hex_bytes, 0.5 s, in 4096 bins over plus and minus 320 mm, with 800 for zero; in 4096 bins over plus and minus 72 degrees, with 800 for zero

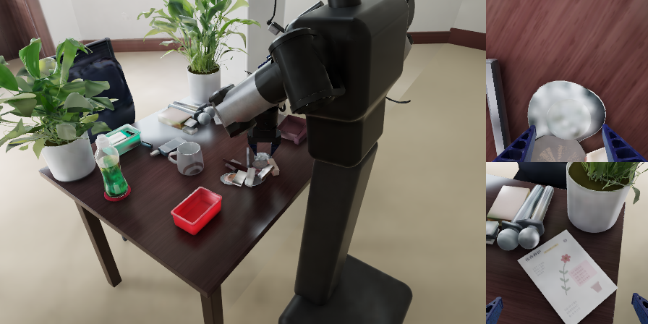R 84 570 1391, -75 58 32, 38 -2 93, 103. L 77 819 1096, 1 98 17, 100 0 -3, 56. Camera 843, 0 62 79, 100 0 0

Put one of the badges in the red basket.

8008008008008008000007F480183D7FE8017FD777
